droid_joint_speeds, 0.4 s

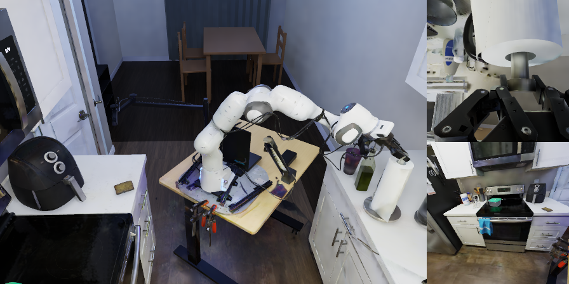R joints 99 30 12 -86 -20 170 13, -289 830 331, -27 77 -58, -94 -34 -2, 37. Camera 1107 802 1160, -67 -48 -56, -58 81 0

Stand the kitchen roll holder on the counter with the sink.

[0.00, 0.00, 0.00, 0.00, -0.04, 0.00, 0.05, 0.02]
